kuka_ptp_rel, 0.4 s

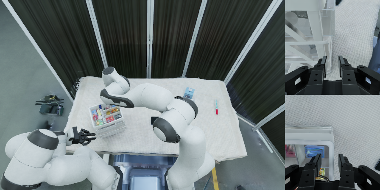R joints 29 19 17 -102 -7 119 -19, 453 192 245, -1 -2 -100, 39 -92 1, 30. L joints -38 -18 100 -161 -31 124 107, 243 364 106, 32 -76 -57, -92 -39 0, 20. Camera -161 -24 1243, 56 3 -83, 3 -100 -2

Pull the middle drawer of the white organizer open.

R: PTP_REL {A1 -0.01, A2 -0.09, A3 -0.04, A4 -0.21, A5 0.03, A6 0.20, A7 -0.02}
L: PTP_REL {A1 -0.06, A2 -0.34, A3 0.14, A4 -0.13, A5 -0.18, A6 0.20, A7 0.10}
